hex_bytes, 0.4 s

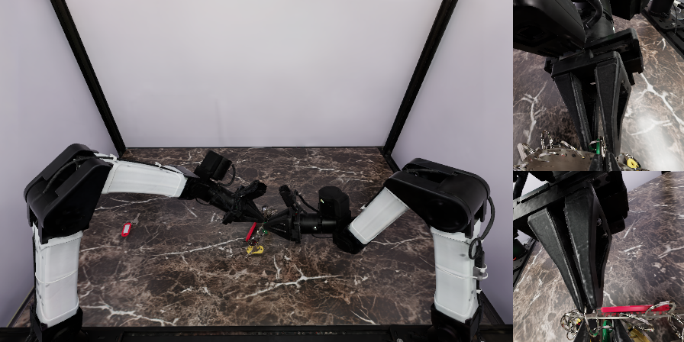R 34 580 447, -97 20 13, 20 37 91, 19. L 8 560 451, 85 50 -17, -19 -2 -98, 2. Camera 656, 0 65 76, 100 0 0

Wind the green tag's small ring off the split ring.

7EA7EE7ED7A77706DAD08800800800800800800FFF
